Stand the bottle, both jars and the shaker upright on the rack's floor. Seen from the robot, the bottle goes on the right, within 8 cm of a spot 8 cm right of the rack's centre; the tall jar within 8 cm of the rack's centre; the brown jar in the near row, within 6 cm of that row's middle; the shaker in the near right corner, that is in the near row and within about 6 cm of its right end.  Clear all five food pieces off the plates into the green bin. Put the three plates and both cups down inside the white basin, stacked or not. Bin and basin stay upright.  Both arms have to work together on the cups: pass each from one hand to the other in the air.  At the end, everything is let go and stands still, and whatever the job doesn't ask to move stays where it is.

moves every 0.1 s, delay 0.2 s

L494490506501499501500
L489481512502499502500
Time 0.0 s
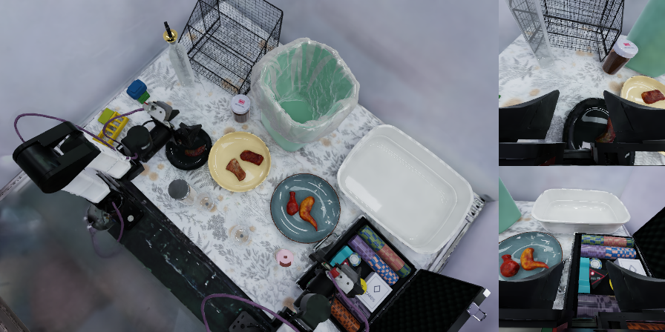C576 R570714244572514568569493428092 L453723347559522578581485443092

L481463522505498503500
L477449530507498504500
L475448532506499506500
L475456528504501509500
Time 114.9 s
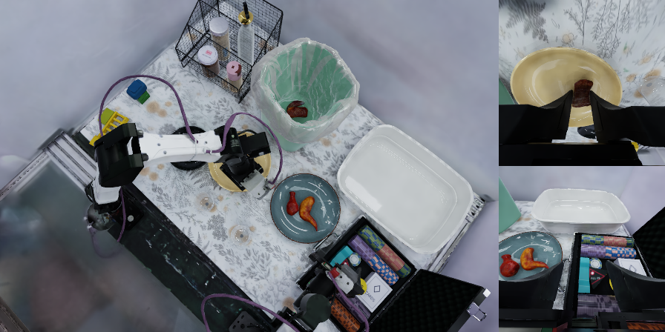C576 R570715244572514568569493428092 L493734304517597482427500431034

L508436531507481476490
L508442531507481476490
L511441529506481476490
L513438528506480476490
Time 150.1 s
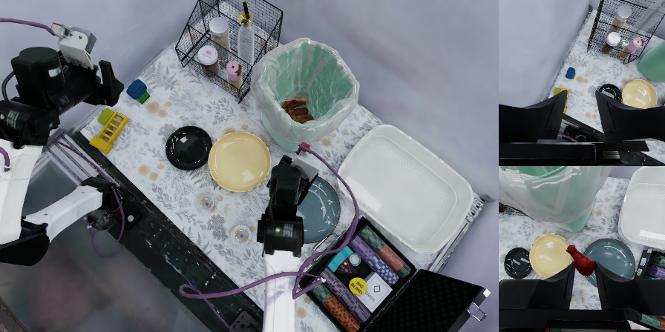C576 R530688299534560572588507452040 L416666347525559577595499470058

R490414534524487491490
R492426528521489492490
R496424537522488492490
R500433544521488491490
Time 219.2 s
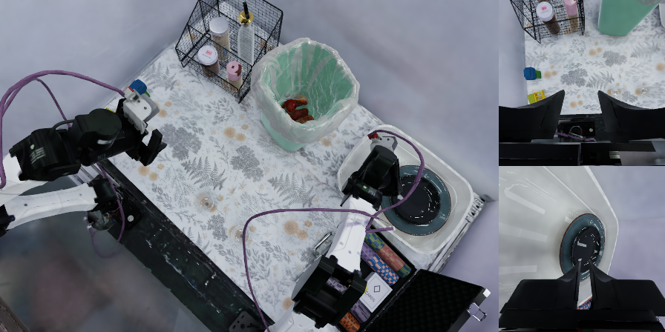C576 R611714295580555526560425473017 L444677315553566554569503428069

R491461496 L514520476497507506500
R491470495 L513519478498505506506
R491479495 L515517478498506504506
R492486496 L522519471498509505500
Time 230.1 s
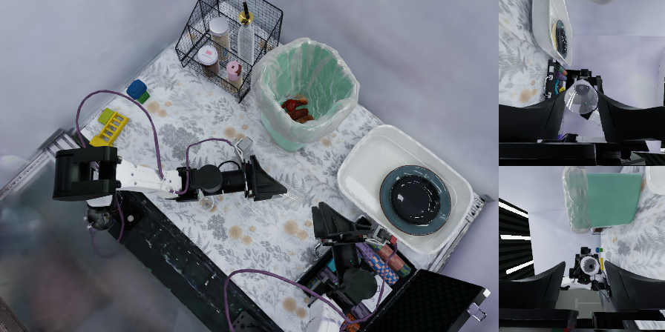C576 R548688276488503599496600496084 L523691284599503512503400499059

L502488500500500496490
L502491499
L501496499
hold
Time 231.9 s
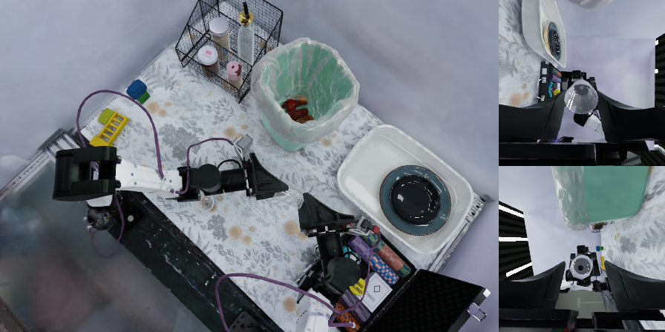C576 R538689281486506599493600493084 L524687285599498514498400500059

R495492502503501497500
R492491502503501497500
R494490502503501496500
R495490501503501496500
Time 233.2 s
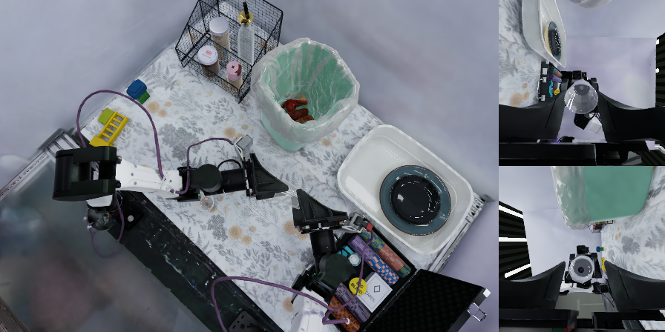C576 R535688283488505599494600494084 L524687285599499513499400500059

R500499500501500499466
R500499500501500499489
R500499500501500499489
R500499500501500499489
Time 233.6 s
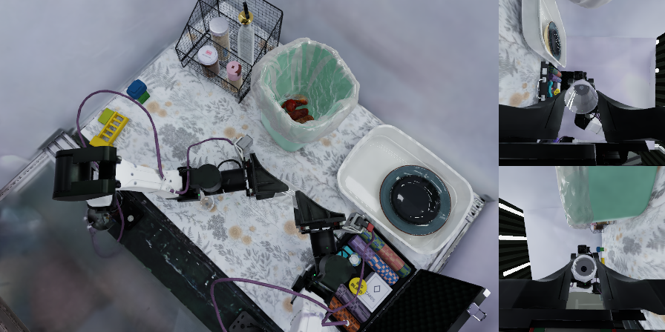C576 R535687283488504599495600495051 L524687285599498513498400500059

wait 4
L500500500500500501526
L500500500500500501526
R510500497500500499490 L490501505500500501522
R521502493498500499490 L479499510
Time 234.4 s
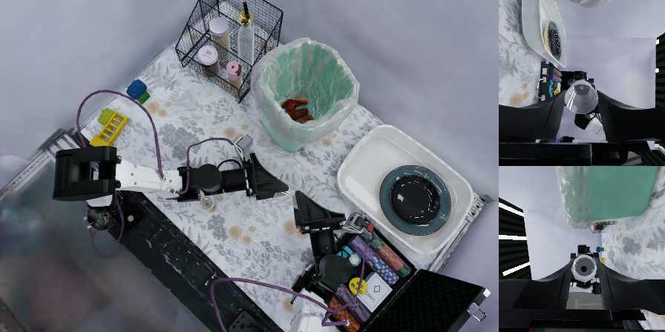C576 R535687283488503599497600496051 L524688285599499513499400500082

R531504499494500493490 L465500513503501502500
R538506506491500487490 L455501517506503503500
R529506511490498487490 L462500514506503503500
R528510513488498485490 L469504504511506507500
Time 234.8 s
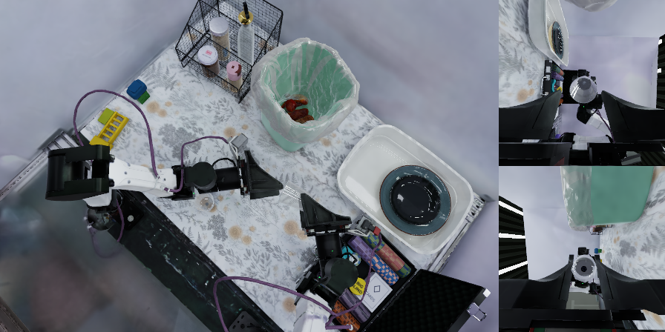C576 R542686282491505599504600495051 L517688287599501513501400499083

R529518513484498484490 L475512495514509512500
R536519516482499482490 L474519491518511516500
R540519517482500480490 L472522493520512517500
R539520515481500479490 L471527493521512519500
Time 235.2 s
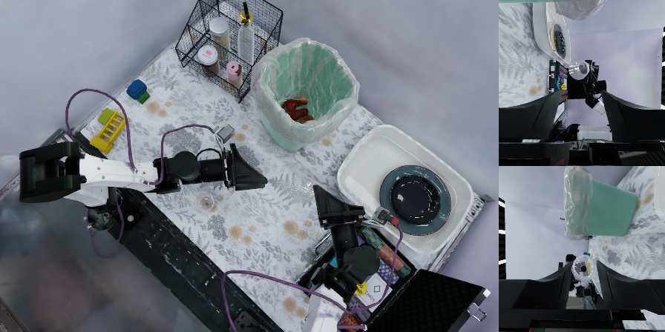C576 R551685288492514599525596488051 L509685289600504507505401487083

R539523513480501479490 L470531492521512520500
R541523512480501478490 L470531492521512521500
R542522511480502478490 L470528492521512520500
R542521511480502478490 L471525494521512520500
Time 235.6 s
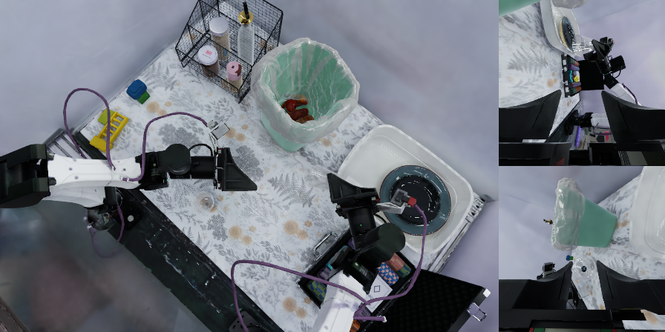C576 R561687295497527596548585477051 L502688287598517498516407467083

R541520510481502478490 L473521495522512519500
R540519510481502478490 L473518496522512518500
R540518509481502478490 L472518496522512518500
R539517510482502478490 L470519496521512518500
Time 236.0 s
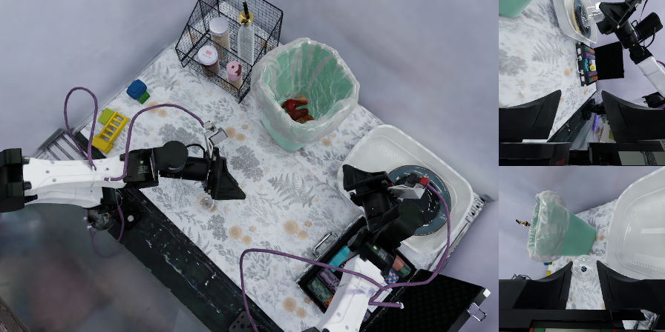C576 R574690301509540591566566465051 L495692284594534493525419447083

R537515511482501477490 L470519495521512518500
R535514512482501477490 L470519495521512518500
R536513512482501477490 L470518495522512518500
R537512511482501477490 L470517495523512518500
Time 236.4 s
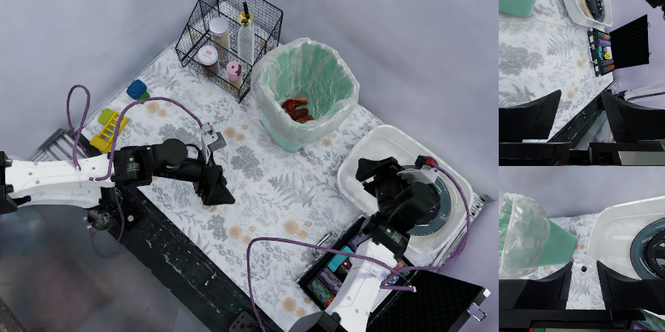C576 R586692306521548585580542457051 L488695284587549491530435430083

R538512510482501477490 L469516496523511518500
R536514515485502481490 L471515498521510516505
R533516521487502485490 L472515499520509515505
R527516522489501489490 L476513501517507513500
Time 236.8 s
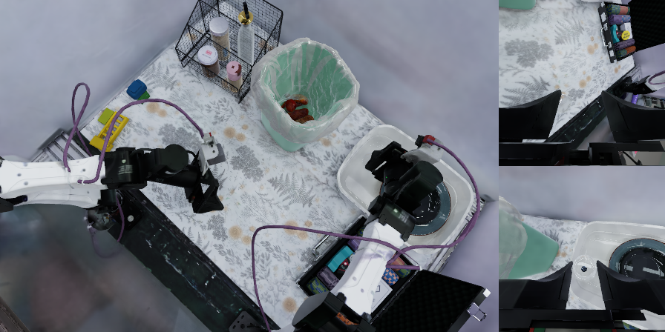C576 R597694313534551579587515453051 L481698281577563492528455415084

R517513513491501495490 L475512501518508514500
R507509501493501499490 L474510500520508514500
R501503494496501501490 L472510500522509515500
R500497494 L471512500523510516500
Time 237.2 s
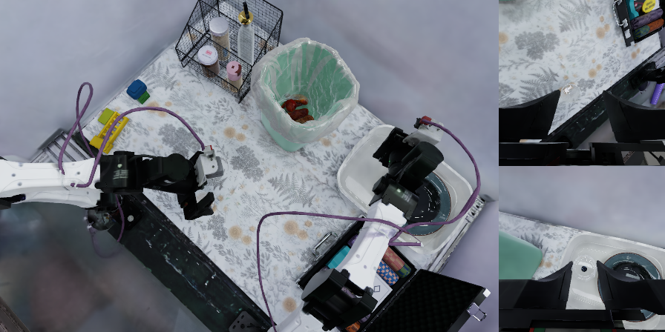C576 R604699320540553575588502452051 L474701279568573495524472407088

R500496496 L478517504518506513500
R500496496 L485520507514503509500
R499496496 L492521508509501507500
R500495497 L494524507507500506500
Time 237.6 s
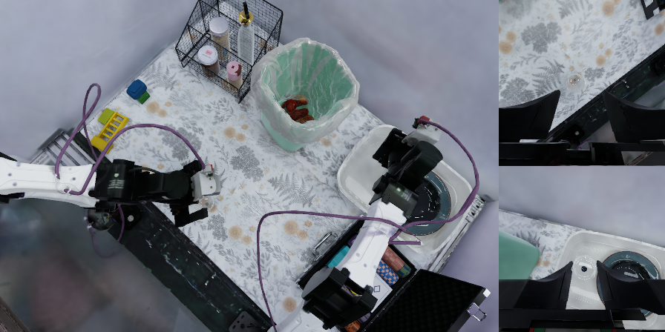C576 R604700319540554574588501452051 L469703278561580502516490402088

R501494498 L495525505505500506500
R501492499 L496524503505500505500
R501492500 L499522502504500504500
R501493501 L500520502504500503500
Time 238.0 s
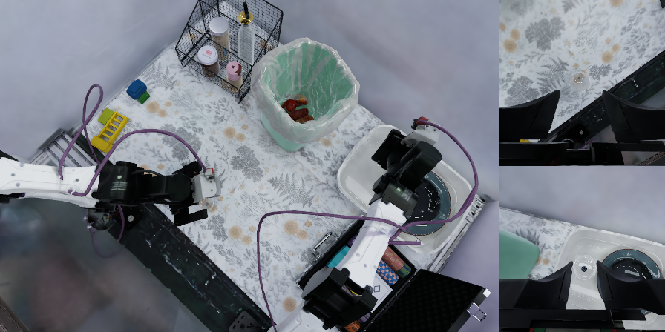C576 R603701318539556573588502452051 L468707279557582504515495401088

R500494501 L500520502504500503500
R500494501 L499517502503500503500
R499495501 L499514502503500502500
R500496500 L499512502502499502500
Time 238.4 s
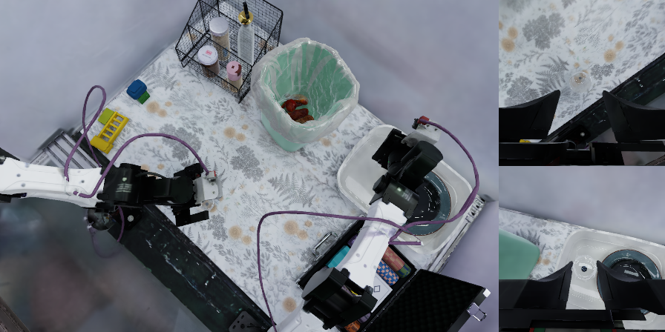C576 R603700319539556573588501452051 L468709279557582505514496401088

R500496500 L499512502502499502500
R500496500 L498512502502499502500
R500496500 L498512502502499502500
R500496500 L497511502502499503500
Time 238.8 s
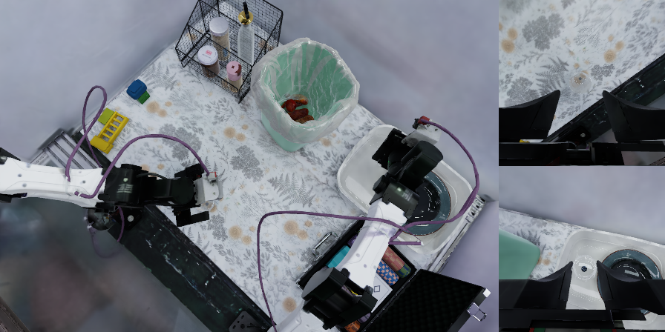C576 R603700319539556573588502452051 L468710279557582505514497401088

R500496500 L499506501
R500497500
R500497500
hold
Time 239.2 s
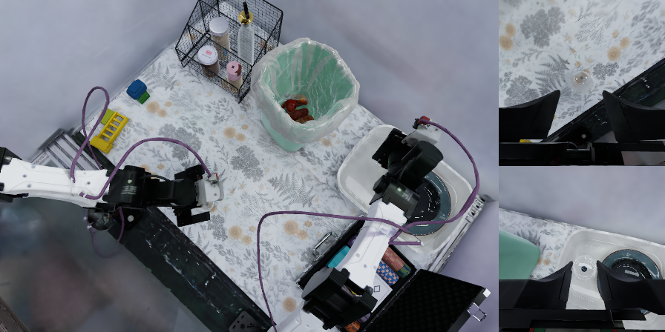C576 R603700319539555573588502452051 L467713279555583507515499401088

hold
hold
hold
hold
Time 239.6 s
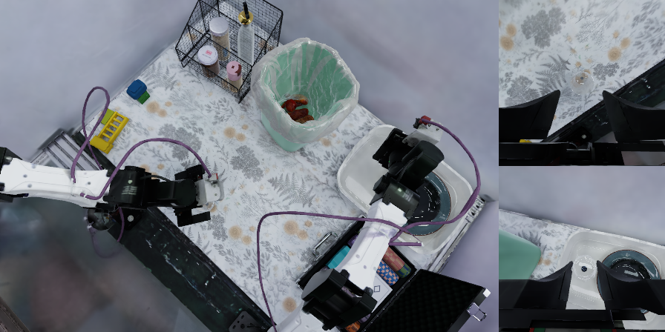C576 R603699319539555574588502452051 L468712279555583508515499401088

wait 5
R501503500
R502506500
R502518501
R502530501
R502543500
R501548499
R502535501
R503530502
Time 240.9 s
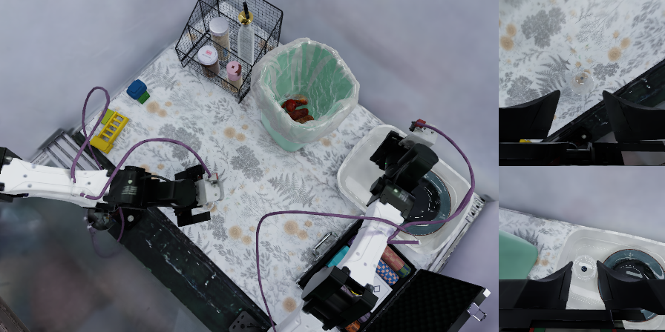C576 R603707318539556573588502452051 L468712279555583508515499401088

R503529502
R502535500
R501537499497501502490
R501534499497500502490
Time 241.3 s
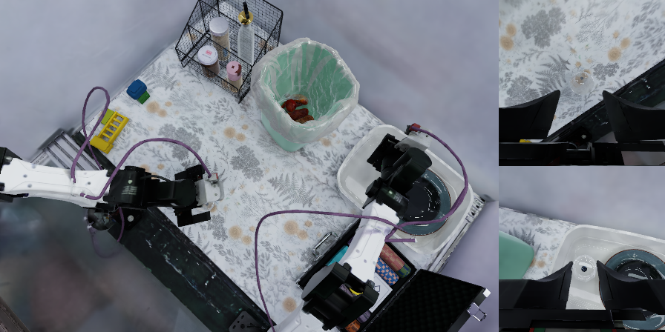C576 R604710319540553575588502452051 L468712279555583508515499401088

R500535499497500502490
R499539498496500503490
R499543497496500503490
R499545497495500503490
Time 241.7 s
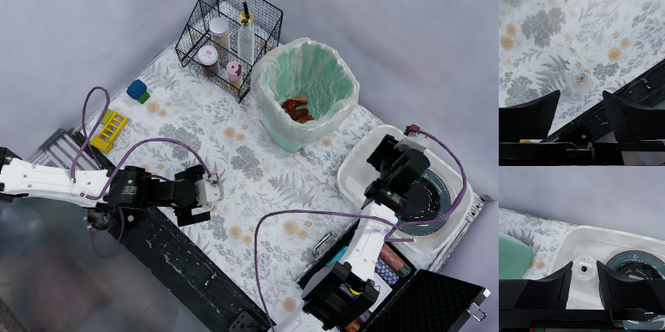C576 R604710320541551576588501452051 L468712279555583508515499401088

R499547497495500503490
R499545497495500504490
R498543497495500504490
R498540496495500504490
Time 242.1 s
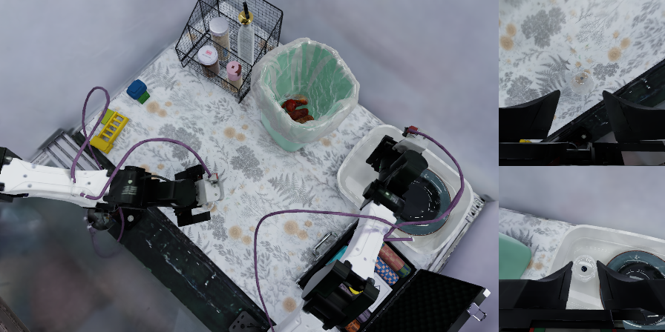C576 R604712320541550576588501452051 L468712279555583508515499401088

R498539496495500504490
R498539496495500504490
R498538496495500504490
R498536495495500504490
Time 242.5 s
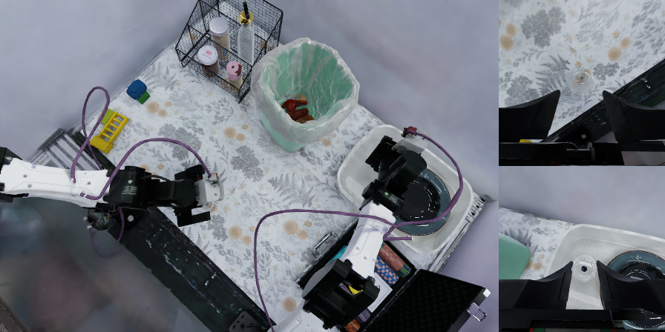C576 R604713320541550576588501452051 L467713279555583508515499401088

R498526496496501503490
R499509498
hold
hold
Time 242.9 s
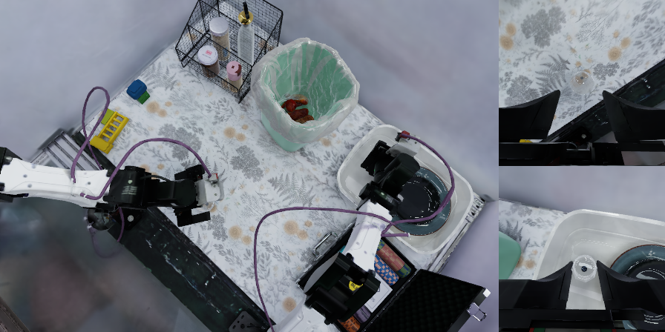C576 R604722319539555574587502452051 L467713279555583508515499401088

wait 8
L505511501
L509522502
L511530502
L510537503
L507533503
L507525503
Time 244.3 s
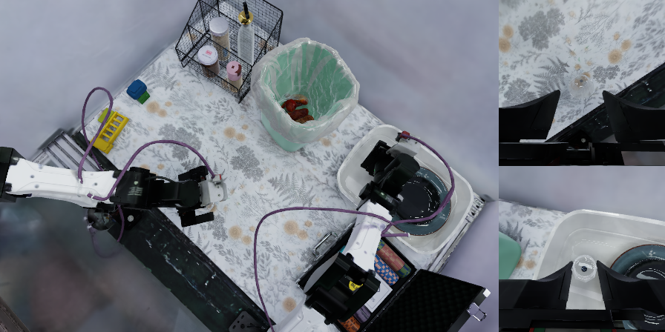C576 R604722319539555574587503451051 L470718279554584508515499401088

L506518502
L504515502
L501513503
L499512503
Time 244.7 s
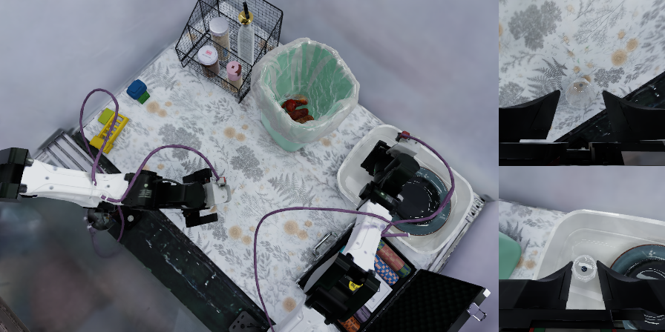C576 R604722319539555574587503451051 L472722279555583508515499401088

L498512503
L497512502
R500500499499500500514 L496512503
R499501499499500500512 L496511503
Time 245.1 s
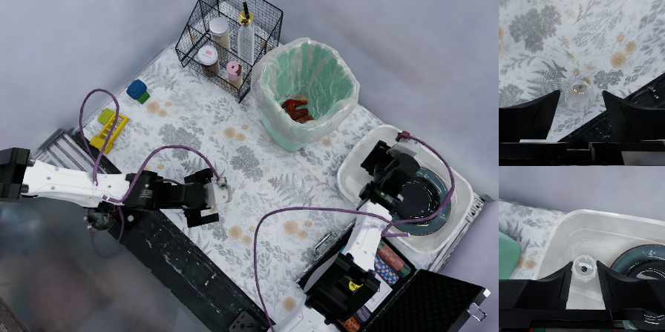C576 R604722319539555574587503451051 L472722279556582508515499401088

R499492497500500500510 L498506501500501500460
R497482497 L501501502500501499460
R495466494 L501499502500500499470
R493449492 L501499502501500500489
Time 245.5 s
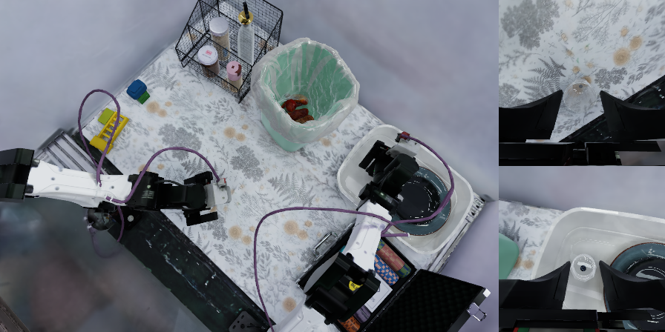C576 R604724318540556572587502450062 L471725279555583507514499401059

R494446493502498499500 L500499501501500500489
R491445488503498500500 L500499500501500500489
R488451483503498502500
R485455478503498504500
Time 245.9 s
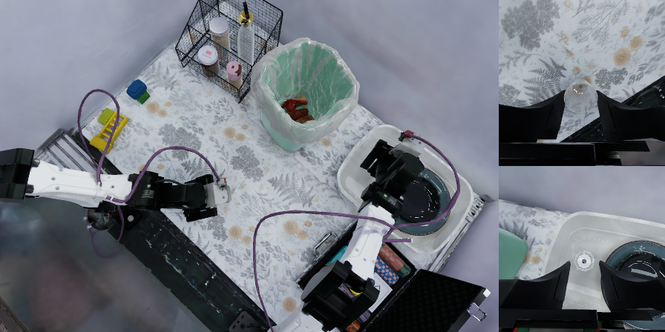C576 R602712315540556573587502450062 L471725279555583507514499401059

R487467482503498505500
R481476483507498511500 L501487500
R474485482510498518500 L501475500499499499490
R467493479512497524505 L509464501493497496490
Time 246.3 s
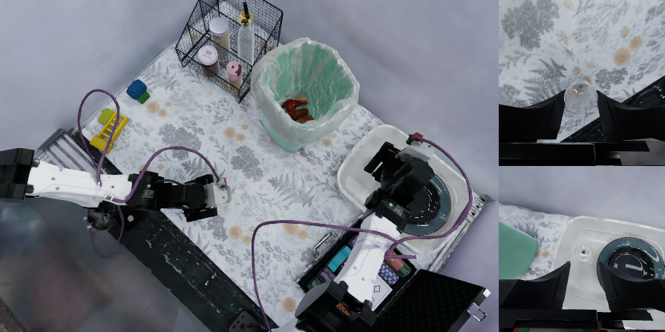C576 R600701309541554573586504449062 L471725279555583507514499401059

R467485481516498525505 L519456501487495492490
R467476485519498525506 L525460502481492489490
R466472487521498524500 L527468499477491488490
R466471489522497524500 L527475495475492488490
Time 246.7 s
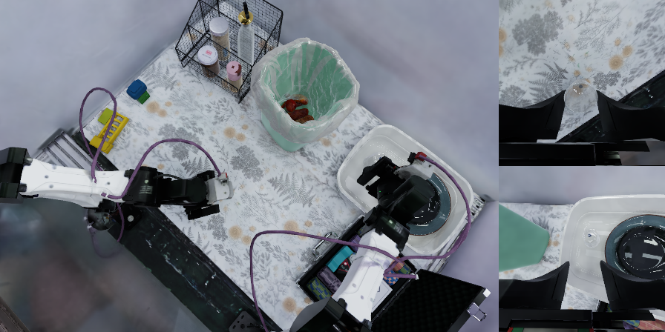C576 R591704299529559576581528448067 L476716281559581504518492402059

R466473488521497525500 L533474493473492486490
R466473488521497525505 L538472493473492484490
R466473487521496525505 L542470494472492482490
R465473486521496525506 L542467494473492481490
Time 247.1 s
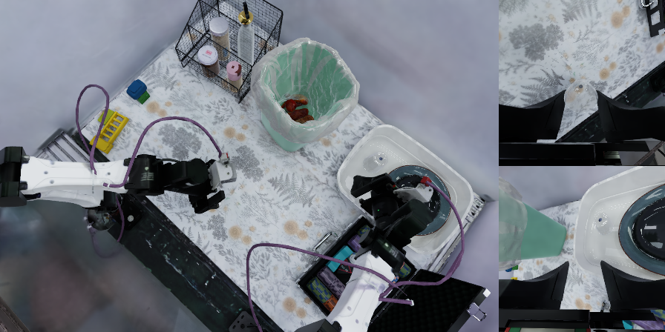C576 R582701291518553583569553451069 L481713282565576494526470408059

R466472486521496524500 L543466495472492481490
R466472485521496524500 L542465495473492481490
R466472485521496524500 L542465496472492481490
R467472484521496524500 L541464496473492481490
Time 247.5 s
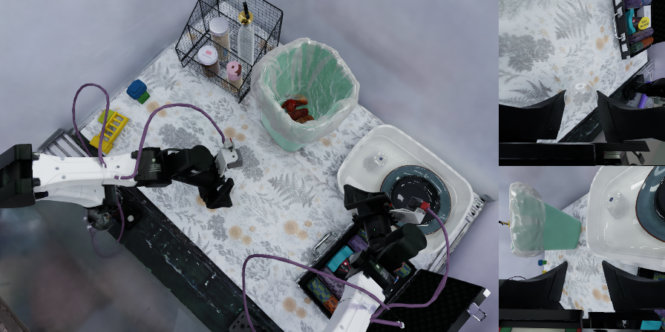C576 R573699284508543590552575459075 L490709283575564485529447420059

R468472483521496524500 L540464497472492480490
R468471482521496523506 L539465497473492481490
R468471482521496523506 L537466498472492481490
R468470481521496523507 L535468499472492482490
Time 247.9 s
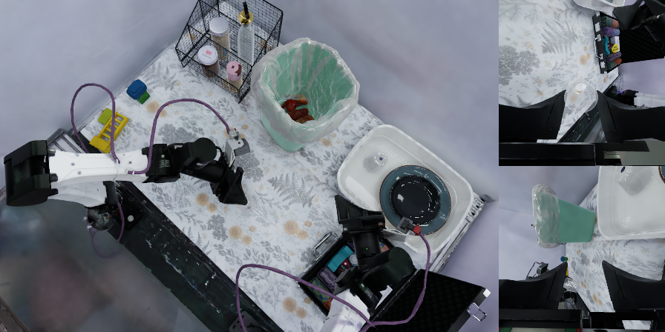C576 R564697277501531595529591470076 L501703283585548480527426438059

R468470480521496522500 L533468500472492482490
R464471488519496520500 L532468501473492482490
R462471496517495516500 L529468501475493482490
R467472503514495511500 L523470500480495484490
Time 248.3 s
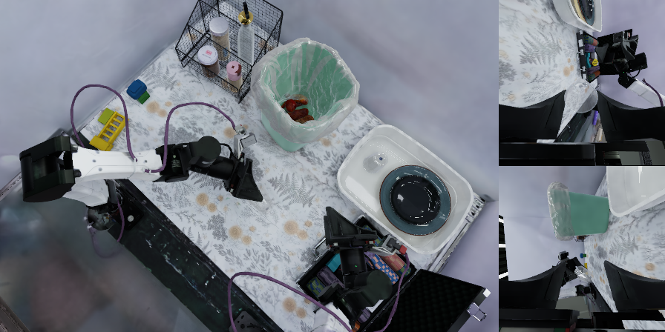C576 R554695270498516599504599484083 L511699283592532479522411460059

R478476505511496505500 L521471500481495485490
R491482504508498501500 L520471500482495486490
R498488502505499499500 L520473501483494487490
R498492502503499499500 L516477501487496489490
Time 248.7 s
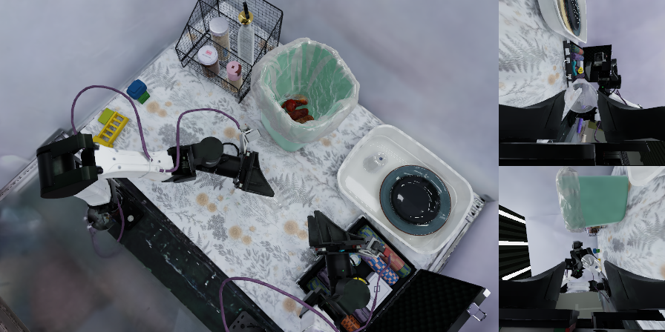C576 R546690270494506600494600493083 L517695285596518481514404478059

R498495502 L515475499489497489490
R498496502 L514473497491497489490
R498497502 L514473497491497489490
R498498502 L515473497491497489490
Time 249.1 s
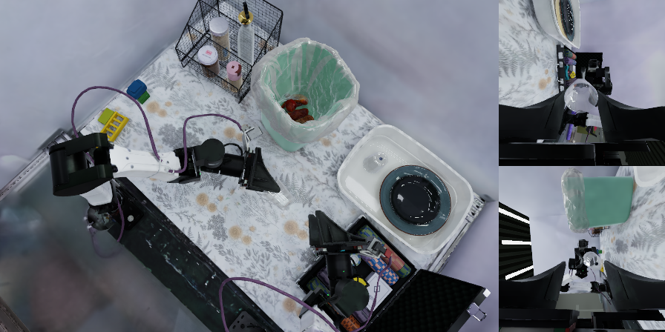C576 R547689270495505600494600495083 L520695286598512484511401489059

R498499501 L515473498491498489490
L515473499492497489490
L513474498493498490490
L510475498495499491490
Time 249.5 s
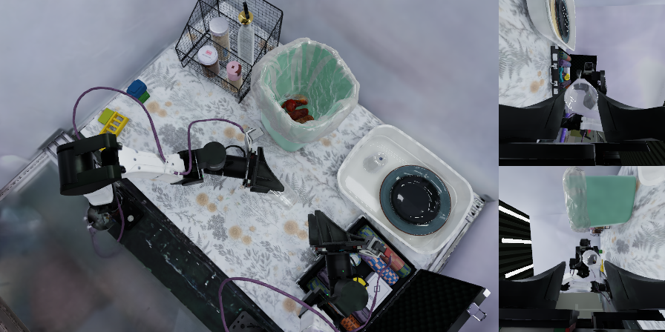C576 R546688271494504600495600496083 L523693286599507486507400497059

L507477497497500492490
L506479497498500493490
L505481497499500493490
L505482497499500494490
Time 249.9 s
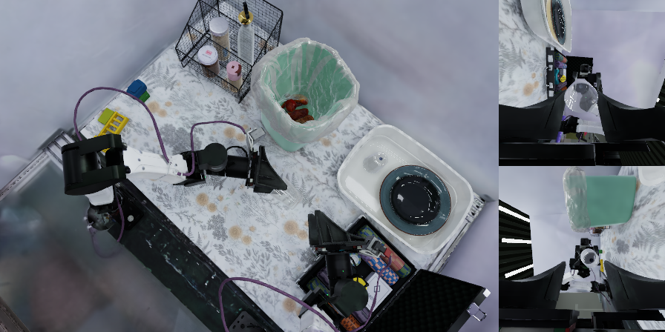C576 R546688271494504600495600496083 L524692286599505488505400500059

L504484497499501494490
L503489498499501496490
L501495499
hold
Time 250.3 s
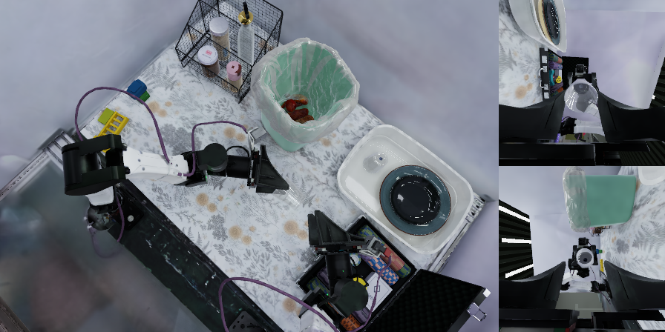C576 R546688271494504600495600496083 L525687285599499488499400500059

L500502499
L500502499
L500502500
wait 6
R497497506
R494494511500500499500
R488495516
R486498517
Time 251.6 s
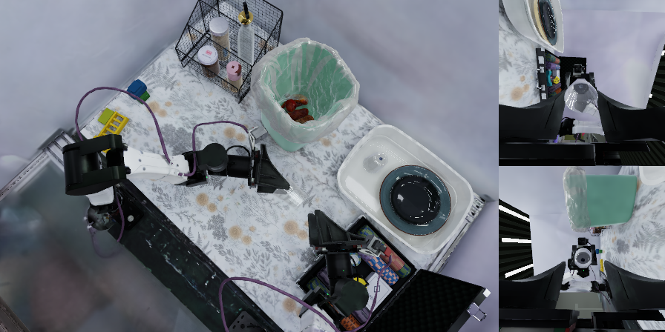C576 R545687272492503600496600497083 L526687285599498488498400501059

R492501512499503500500
R495501510499504500500
R498500509499505500500
R496500510499505500500
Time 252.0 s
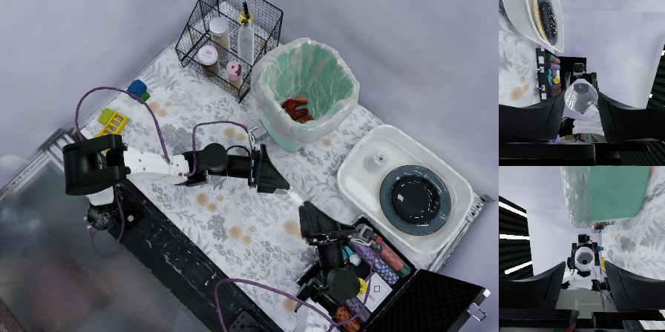C576 R539687276489503599495600496083 L526687285599498488498400501059

R495499509499504499500
R499499506500504499500
R501498505500504498500
R500497505501504498500
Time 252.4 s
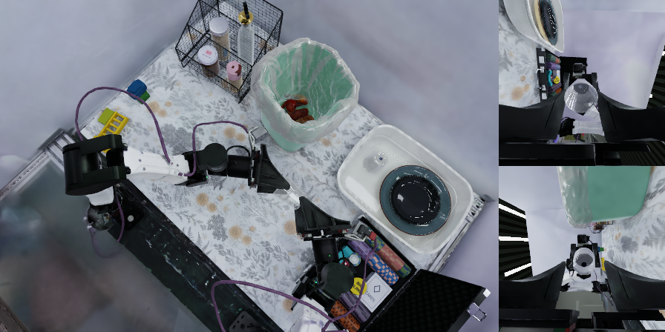C576 R537687279490504599494600495083 L526687285599499488499400501059

R498497507501503498500
R498498506501503498500
R500498504501503498500
R502499503500503498500
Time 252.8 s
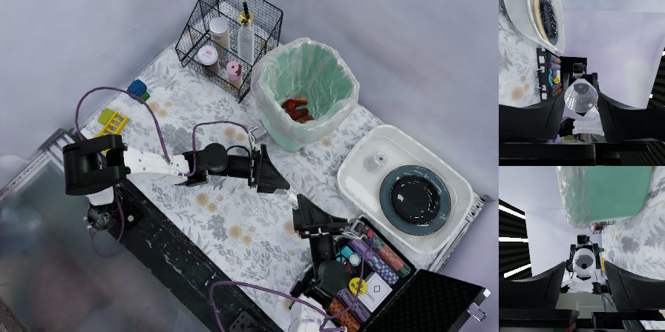C576 R535687280490504599495600495083 L526687285599499488499400501059

R503499502500503498500
R503499502500503498500
R503499502500503498500
R503499501
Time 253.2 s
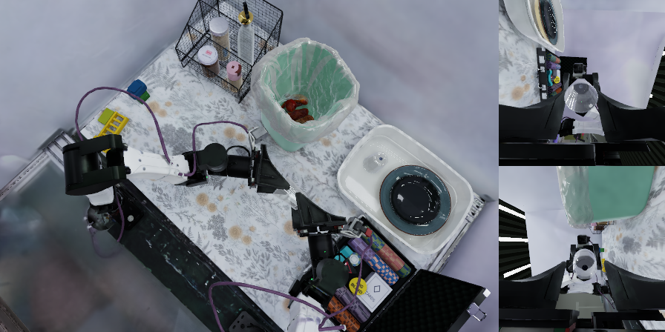C576 R535687281491504600495600495083 L526687285599499487499400501059

R503499501
R503499500
R501499500501501498460
R500498500501500499460
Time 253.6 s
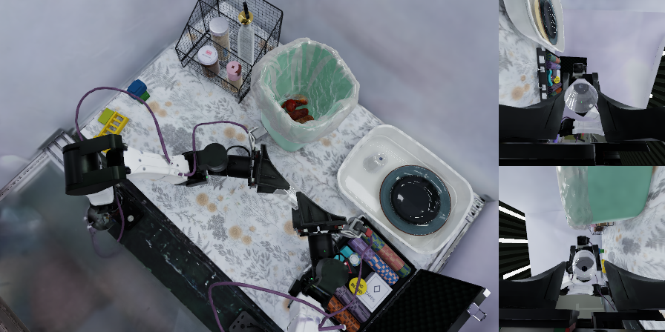C576 R536688281493505600495600495083 L526687285599499487499400501059

R500497499501500499468
R499497499501500499489
R499498499501500499489
R499498500501500499489
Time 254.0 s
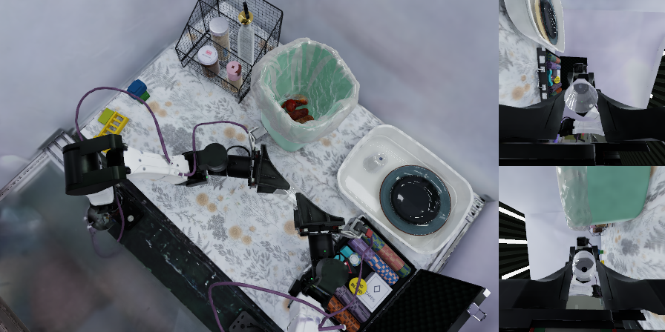C576 R536687281493505600495600495051 L526687285599499487499400501059

R499498500
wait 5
L500501500500499500526
L500501500500499500526
R509499493500499499490 L490501508500499501522
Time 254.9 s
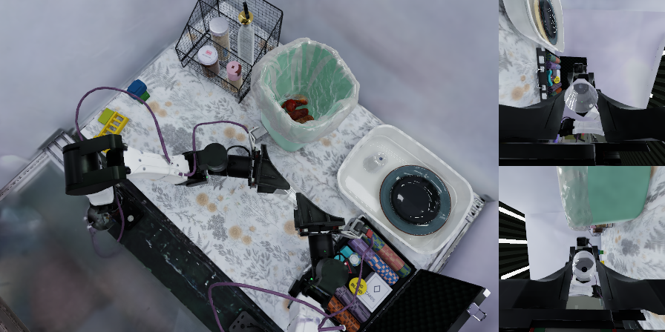C576 R536687281494505600496600495051 L526687285599498487499400501061

R520500487498500498490 L481502517
R529503490493499492490 L472502524
R533506497489498486490 L465499528
R530510506484495482490 L472490518501501497500
